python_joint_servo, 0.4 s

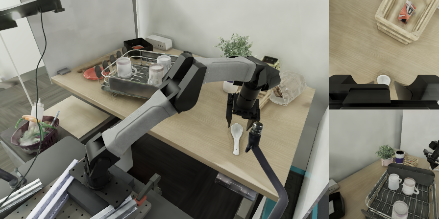R joints -31 150 140 -70 -14 -50, 450 -257 242, 28 12 -95, 36 -93 -1, 62. Camera -204 -362 784, 66 44 -61, 56 -83 1
arm.servo_j([-0.537, 2.623, 2.448, -1.214, -0.251, -0.877])
arm.gripper.move(0.062)

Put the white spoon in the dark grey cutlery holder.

arm.servo_j([-0.525, 2.656, 2.437, -1.194, -0.214, -0.859])
arm.gripper.move(0.063)
